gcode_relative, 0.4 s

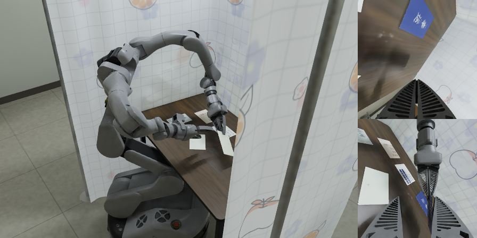R 426 -39 149, 66 60 -45, 66 -18 73, 83. L 521 -3 130, 28 -86 -42, 69 -12 71, 1. Camera 433 -1490 1227, -9 82 -56, 99 10 0

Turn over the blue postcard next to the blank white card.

T1 G91 G1 X0.0 Y0.0 Z0.5 A0.3 B-0.3 C0.0 S72.2
T2 G91 G1 X0.4 Y-14.1 Z-14.7 A5.2 B-12.7 C-9.2 S0.0
